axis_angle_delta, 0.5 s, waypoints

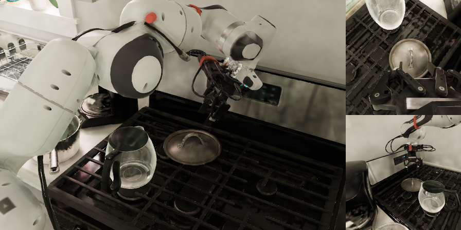R 646 -111 152, -30 37 -88, 78 63 0, 70. Camera -208 -478 778, 72 41 -55, 49 -87 0

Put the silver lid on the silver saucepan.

position: -2.1 2.9 -7.4; rotation: -0.31 0.46 -0.83 0.7; gripper: 7.0
